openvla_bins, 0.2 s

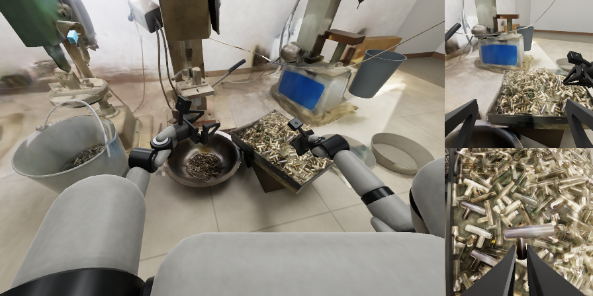R 317 -22 757, -18 -1 98, 82 -56 14, 10. L -46 -100 587, 76 -44 48, 65 55 -53, 89. Base. Camera 876, 1 -70 -72

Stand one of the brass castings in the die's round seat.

114 122 125 135 116 134 0 128 128 128 128 128 128 253 128 128 128
